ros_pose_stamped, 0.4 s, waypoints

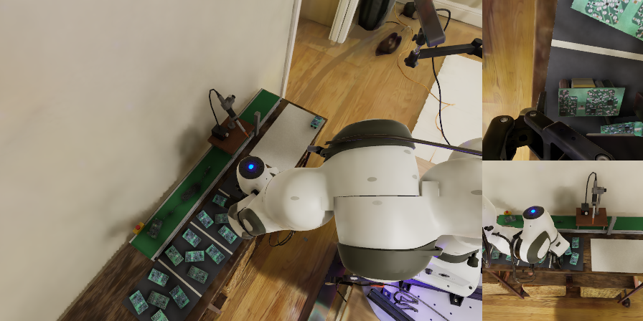R 482 51 21, 1 -18 -98, 100 8 0, 88. Camera 311 430 993, 27 -43 -86, -85 -53 0
pose: {position: {x: 0.4820, y: 0.0509, z: 0.0210}, orientation: {x: 0.676, y: 0.731, z: -0.062, w: 0.067}}
gripper: {position: 0.0878}

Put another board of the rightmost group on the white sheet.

pose: {position: {x: 0.4794, y: 0.0505, z: 0.0239}, orientation: {x: 0.676, y: 0.731, z: -0.063, w: 0.064}}
